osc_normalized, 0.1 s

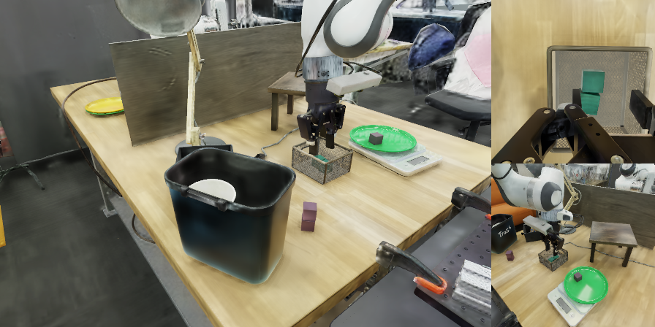R 479 -10 68, -15 2 -99, 2 100 2, 53. Camera 24 560 428, 70 -52 -50, -60 -80 -2

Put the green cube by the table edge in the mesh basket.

[-0.033, 0.001, 0.120, 0.000, 0.000, 0.000, -0.23]
